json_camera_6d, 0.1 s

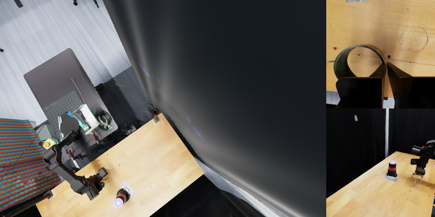R -467 518 1112, 8 28 96, -71 69 -14, 2. Camera 1264, 0 -18 -98
{"arm": {"position": [-0.467, 0.518, 1.112], "rotation": [0.696, 0.671, -0.255, -0.713, 0.687, -0.139], "gripper": 0.002}}

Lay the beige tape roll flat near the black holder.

{"arm": {"position": [-0.432, 0.553, 1.125], "rotation": [0.694, 0.662, -0.284, -0.712, 0.689, -0.134], "gripper": 0.000}}
